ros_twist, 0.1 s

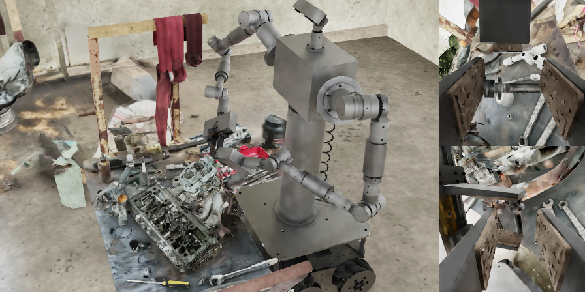R 310 -89 158, 44 79 -42, 57 -61 -56, 29. L 318 -57 143, 39 -84 -38, -69 0 -72, 42. Camera 869 1469 1317, -29 -77 -56, -94 35 0

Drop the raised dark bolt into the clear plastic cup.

right_twist: {linear: {x: 0.004, y: 0.003, z: -0.007}, angular: {x: 0.05, y: 0.04, z: -0.01}}
right_gripper: {position: 0.028}
left_twist: {linear: {x: 0.000, y: 0.000, z: 0.000}, angular: {x: 0.00, y: 0.00, z: 0.00}}
left_gripper: {position: 0.000}
